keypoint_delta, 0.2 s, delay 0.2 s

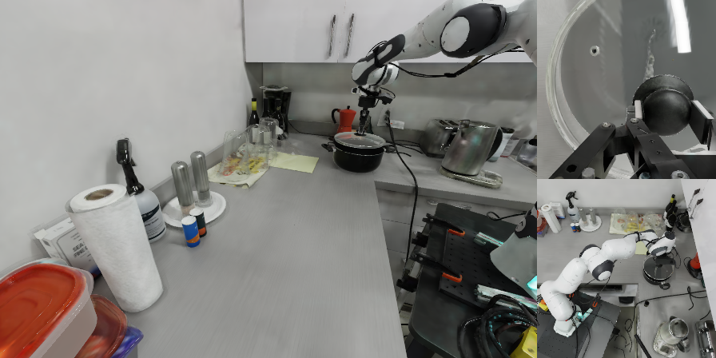R 464 303 1076, 0 100 -1, -40 0 -92, 45. Camera 494, 0 48 88, 100 -1 0

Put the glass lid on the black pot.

R500500499484500465516500537
